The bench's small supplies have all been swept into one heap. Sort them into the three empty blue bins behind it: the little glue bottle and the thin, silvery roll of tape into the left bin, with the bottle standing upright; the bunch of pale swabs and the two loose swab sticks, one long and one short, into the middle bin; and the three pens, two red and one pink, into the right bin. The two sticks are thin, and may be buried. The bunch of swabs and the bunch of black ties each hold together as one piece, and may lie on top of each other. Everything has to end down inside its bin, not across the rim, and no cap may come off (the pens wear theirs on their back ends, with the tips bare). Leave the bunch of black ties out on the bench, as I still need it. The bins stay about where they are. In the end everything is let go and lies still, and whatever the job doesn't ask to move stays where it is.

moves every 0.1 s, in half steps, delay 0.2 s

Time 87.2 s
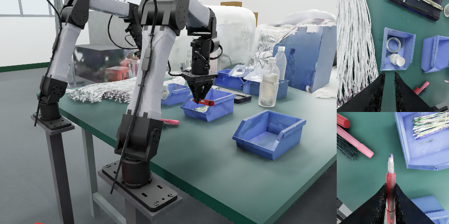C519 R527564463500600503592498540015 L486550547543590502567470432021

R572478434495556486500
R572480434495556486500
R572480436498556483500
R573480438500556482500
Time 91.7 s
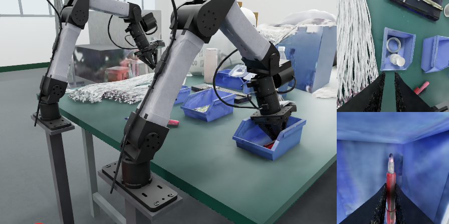C519 R580583426533594489563469429015 L486550547543590502567470432021

R497500500499500501509
hold
hold
hold
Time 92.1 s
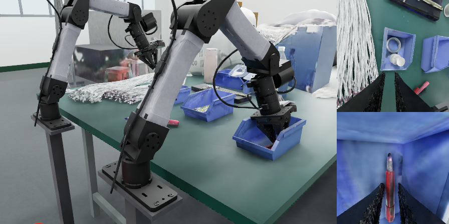C519 R580583425533594488563469429028 L486550547543590502567470432021

R497478500
R496454501
R487410509503504500500
R478368517506508498500
R457366527510516496500
R435374536513518497500
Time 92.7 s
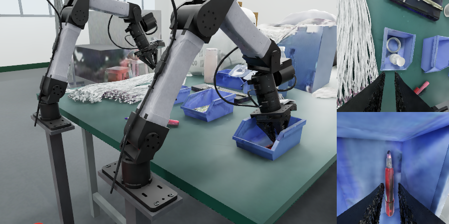C519 R580580425531594487562470428028 L486550547543590502567470432021

R420398539513522499500
R437428526508518501500
R437448526510522499500
R432456528513526497500
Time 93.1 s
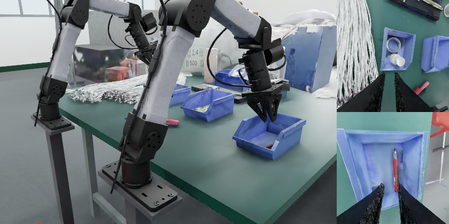C519 R572568431530595488557472422028 L486550547543590502567470432021

R418458537516530497500
R430462527513524497500
R428474524511526501500
R424482522513528502500
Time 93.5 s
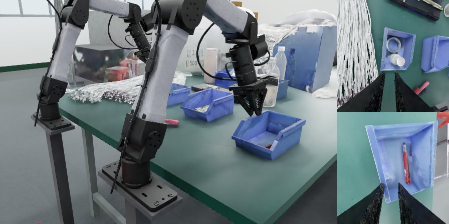C519 R563565437529595489548476416028 L486550547543590502567470432021

R412484527513530502500
R426480522513524502500
R426478525513526502500
R422480523513530502500
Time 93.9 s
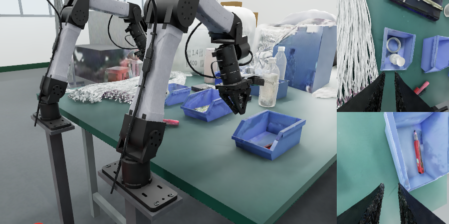C519 R551566443527596489537479410028 L486550547543590502567470432021

R409484527514532504500
R422482521512524505500
R424480519512526505500
R422480521514530507500
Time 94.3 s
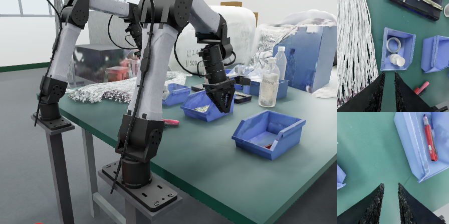C519 R541568449526596490526483405028 L486550547543590502567470432021

R411484526514532507500
R422484521511524506500
R419486520511526506500
R421488519509530508500
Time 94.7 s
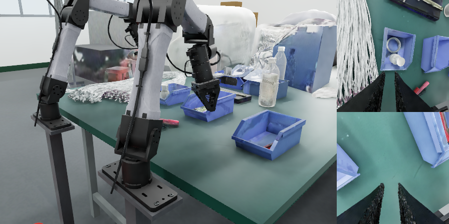C519 R531568455525596492515488402028 L486550547543590502567470432021

R409492524511532509500
R424490519508524509500
R425494521506526510500
R425496524506530510500
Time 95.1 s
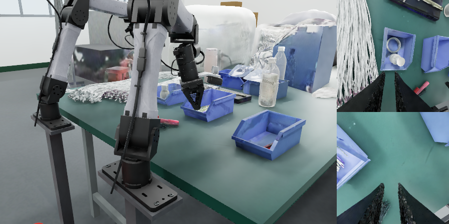C519 R521568459524597494504493400028 L486550547543590502567470432021

R419498532506530510500
R427498527504524510500
R435496520504522510500
R445494514502522509500
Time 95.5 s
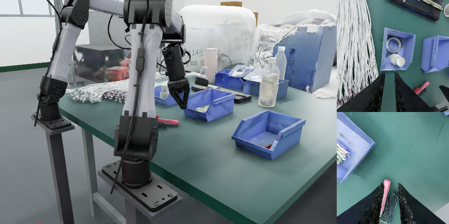C519 R511569464522597496492497400028 L486550547543590502567470432021

R450494512499520508500
R451494511499516508500
R457494506499514508500
R463492501497510508500
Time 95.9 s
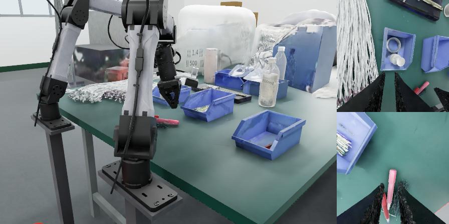C519 R504570468521598497483500402028 L486550547543590502567470432021

R466490501497508508500
R466492501497506508500
R466494498497506508500
R466494498497506508500
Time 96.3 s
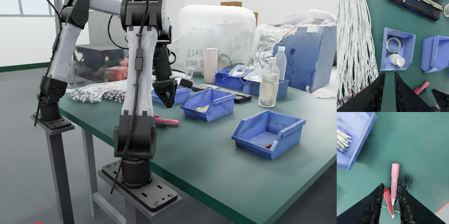C519 R501570470520598497477502403028 L486550547543590502567470432021

R473492497495504507500
R478490496495502507500
R482490492495500507500
R484490490495500507500
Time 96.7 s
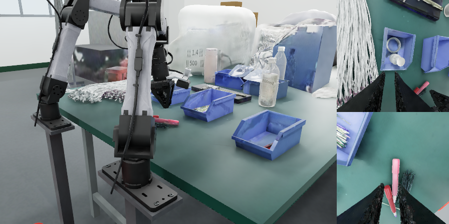C519 R499571472519598497474502403028 L486550547543590502567470432021

R484490490495498507500
R484490490495498507500
R485492492495498507500
R489494494
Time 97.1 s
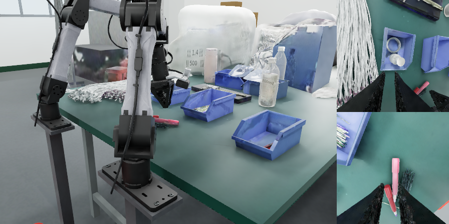C519 R498570471518598497473502404028 L486550547543590502567470432021

R495496497
hold
hold
hold
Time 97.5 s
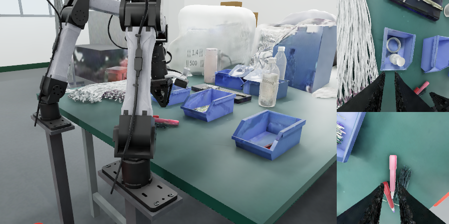C519 R496569470516599495474499404028 L486550547543590502567470432021

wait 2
R501518499
R501536499
R502556496
R502568496
R501566501
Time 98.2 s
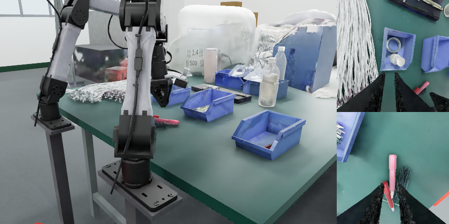C519 R496570470515599495474499404028 L486550547543590502567470432021

R502556509506498498500
R502538511507498499500
R504534510506498498500
R504532507
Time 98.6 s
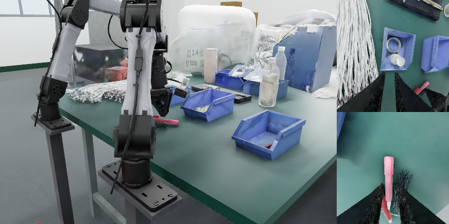C519 R496578469515599493474497404028 L486550547543590502567470432021

R504536504
R504538502
R504538502
R504538502
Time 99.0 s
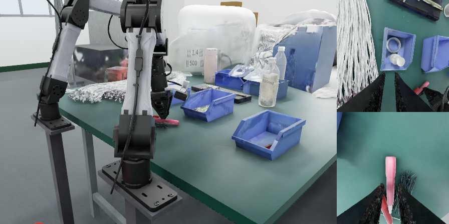C519 R496580469515599494474498404028 L486550547543590502567470432021

R504532502
R504524502
R504518502
R503518500
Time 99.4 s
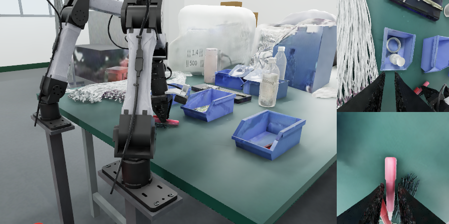C519 R496583469515599494474498404028 L486550547543590502567470432021

R504518499
R504518499
R503514500
R503510500
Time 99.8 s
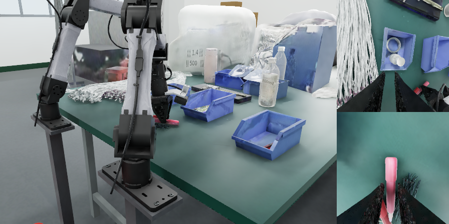C519 R496584470515599494474499404028 L486550547543590502567470432021

R503510500
R503510500
R503510500
R503510500
R504510499
R503510500
R503510497
R503508497
R502508496
R502508496500502500495
R502510496500502500495
R503508497500502500492
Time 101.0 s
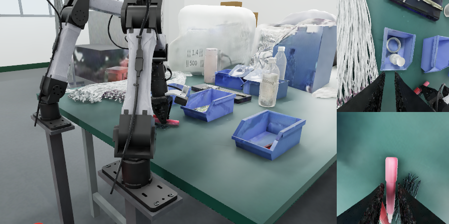C519 R496584469516599495475499403027 L486550547543590502567470432021

R501508499501502499492
R501506499500502500492
R501500499500502500492
R501498499500500500493
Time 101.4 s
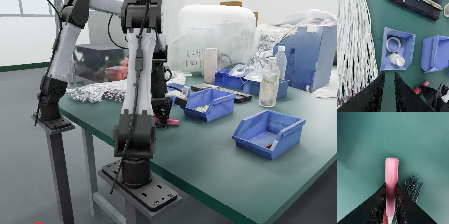C519 R497586470516599496475500403017 L486550547543590502567470432021

R501498499500500500495
R501498499500500500495
R501486499500500500506
R500474497
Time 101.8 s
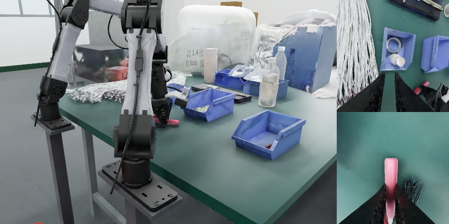C519 R497586470516599496475500403015 L486550547543590502567470432021

R499450499
R499426499
R500404497
R500388500
R500402497
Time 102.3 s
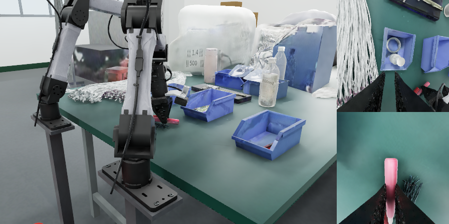C519 R497583470516599494475498403015 L486550547543590502567470432021

R500422494
R501444492
R500452494
R500454497
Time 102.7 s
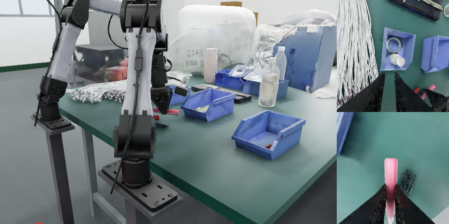C519 R497577470516599494475498403015 L486550547543590502567470432021

R500454500
R501458501
R501468504
R501486501
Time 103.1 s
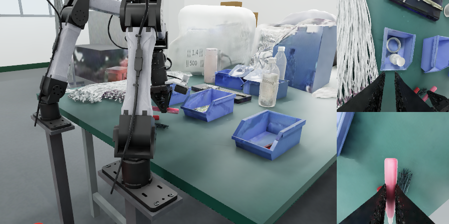C519 R496572469516599495475499403015 L486550547543590502567470432021

hold
R501506499
R500506500
R500506500
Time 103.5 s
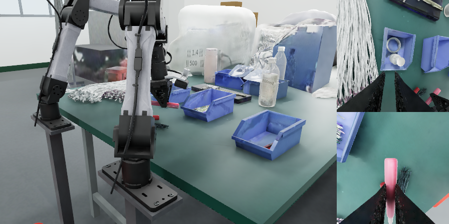C519 R496570470516599496475500403015 L486550547543590502567470432021

R500506500
R501506499
R501506499
R501504499
R500504500
R500504500
R522498491501494501500
R542492481503486503500
R564484473507478505500
R580470472511472506500
R581464480518466508500
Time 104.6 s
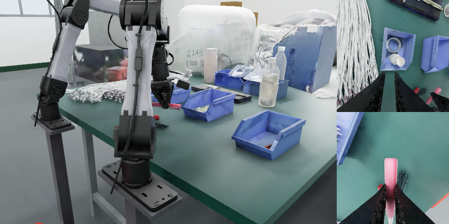C519 R499570467516599494478498403015 L486550547543590502567470432021

R551474495517470507500
R547480493515466508500
R552482492515464508500
R565478486518460508500
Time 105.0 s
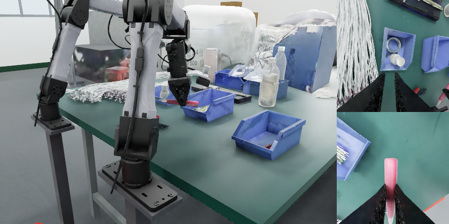C519 R513566461514599499487501401015 L486550547543590502567470432021

R554480492518470505500
R554480495520466504500
R554482495520462504500
R566480490522460504500
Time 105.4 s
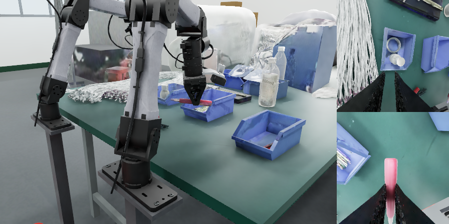C519 R523564456511599503500503400015 L486550547543590502567470432021

R556482494520470501500
R555482496521466500500
R557482498523462501500
R571480493525458502500
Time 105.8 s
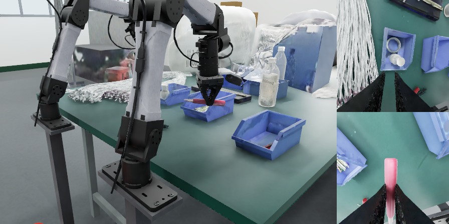C519 R533562451507599507512506401015 L486550547543590502567470432021

R561480500523470499500
R563478505524466497500
R569480511526462496500
R583482507529460496500
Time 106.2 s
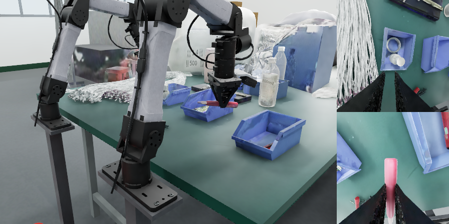C519 R541562445503599512525511404015 L486550547543590502567470432021

R594494494527460497500
R591504491526458499500
R585506497526456499500
R582514497526456499500
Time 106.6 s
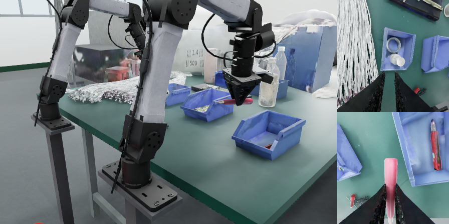C519 R554559441503598521538519410015 L486550547543590502567470432021

R577524493524456497500
R567530494523460499500
R545552503521468500500
R529564515518476500500
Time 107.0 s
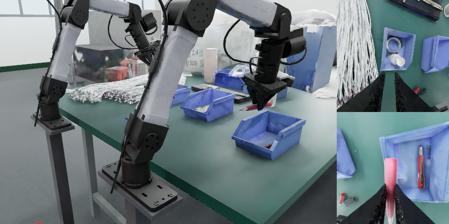C519 R568563436500596529555524420015 L486550547543590502567470432021

R519568521517482498500
R514572522516488500500
R516568521514492498500
R519560521514496498500
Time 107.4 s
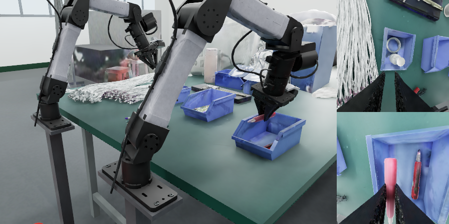C519 R570569434496595530561527425015 L486550547543590502567470432021

R517550519513496497500
R517538519514498498500
R515534516514498498500
R513534518513498499500
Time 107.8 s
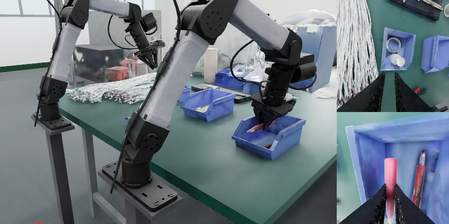C519 R570576435495595531562527426015 L486550547543590502567470432021

R510538515511498501500
R510540515511498501500
R508540515511498501500
R508538515511498501500
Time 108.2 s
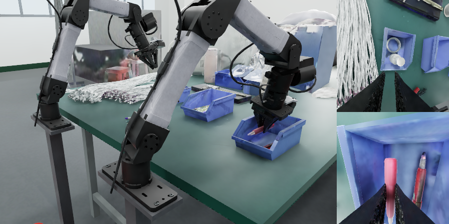C519 R571578435496595532562527427015 L486550547543590502567470432021

R509530516511498501500
R510526515511498501500
R508522515511498501500
R508522515511498501500
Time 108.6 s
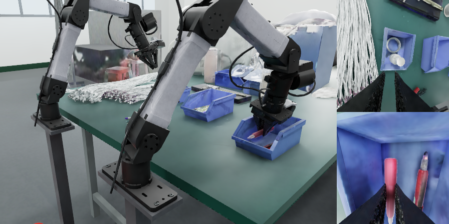C519 R571581435496595532562527427015 L486550547543590502567470432021

R508522515511498501500
R506522513513498502500
R505518512510498502500
R504510507507500502500
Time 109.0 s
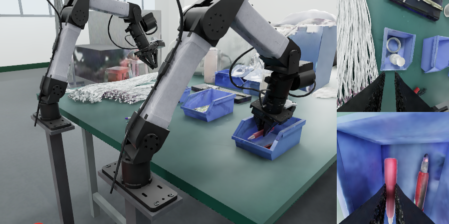C519 R571582436496594534563528427015 L486550547543590502567470432021

R502502506
R501498504
hold
hold
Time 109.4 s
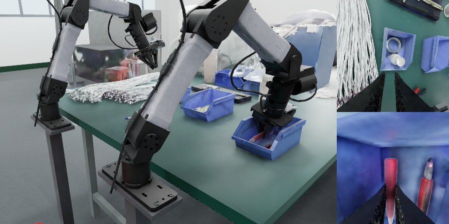C519 R572584437496593537563531429015 L486550547543590502567470432021

hold
R499500499499500501514
R499500499499500501514
R499500499499500501509
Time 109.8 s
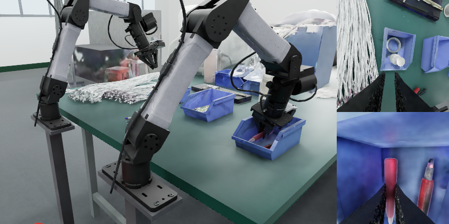C519 R572583437496593537563531429017 L486550547543590502567470432021

hold
hold
hold
R501476499
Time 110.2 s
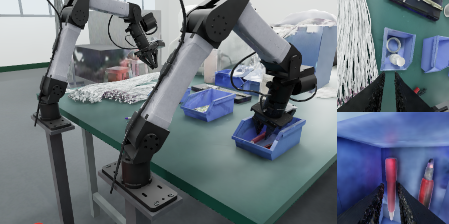C519 R572584437495593537563531429028 L486550547543590502567470432021

R501452499
R500404500
R500364500
R480338504497504497500
R456326507496506498500
R449364502494506500500
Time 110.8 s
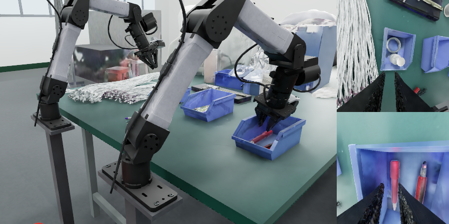C519 R574575438495593537562532429028 L486550547543590502567470432021

R436394509491510502500
R420426515487514503500
R409432521486518505500
R427438514489516499500
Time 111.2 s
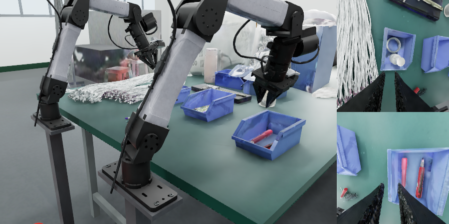C519 R569558440496593537561531427028 L486550547543590502567470432021

R426452510487520501500
R422468508484522500500
R410478513483526502500
R426476512486520499500
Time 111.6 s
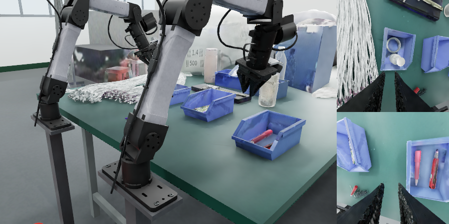C519 R559552446496594533556530423028 L486550547543590502567470432021

R428472513489522496500
R431472513489526494500
R420476515486528493500
R438474515491522492500
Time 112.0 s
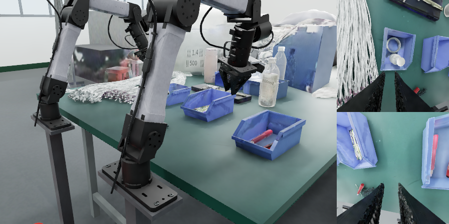C519 R546552450495596526548525416028 L486550547543590502567470432021

R439474516492524491500
R438476512491528492500
R427476514489530491500
R438474512492522491500
